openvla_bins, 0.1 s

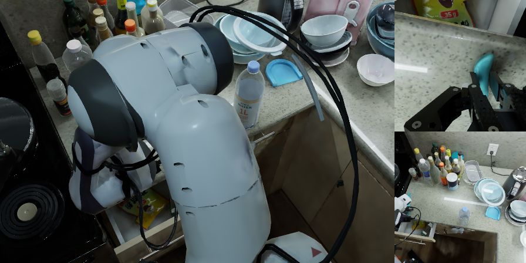R -239 135 1122, -19 44 88, -73 53 -43, 22. Camera 1030, 0 -55 -83

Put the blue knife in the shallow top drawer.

128 128 128 128 127 128 1
